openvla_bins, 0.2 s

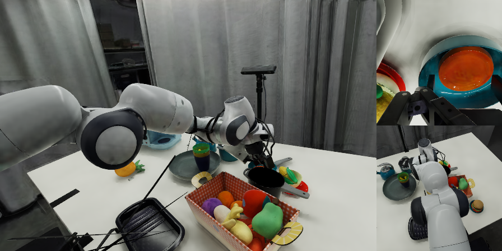R 316 181 779, 45 80 40, -34 -26 90, 75. Camera 486, -15 -94 -32

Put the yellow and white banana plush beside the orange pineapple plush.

126 122 124 128 128 128 219
